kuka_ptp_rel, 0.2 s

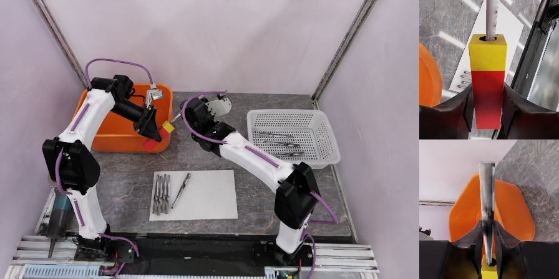R joints 45 104 91 -15 37 75, 424 33 271, 92 11 -37, -25 -55 -80, 14. L joints -7 115 113 -84 53 40, 345 140 216, -7 -80 -60, -72 -37 58, 32. Camera -119 -44 913, 55 0 -84, 2 -100 1

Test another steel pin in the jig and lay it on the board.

R: PTP_REL {A1 0.01, A2 -0.04, A3 -0.26, A4 0.06, A5 -0.11, A6 -0.01}
R: GRIP(0.0)
L: PTP_REL {A1 0.03, A2 -0.06, A3 -0.03, A4 -0.28, A5 0.00, A6 0.00}
L: GRIP(0.0)
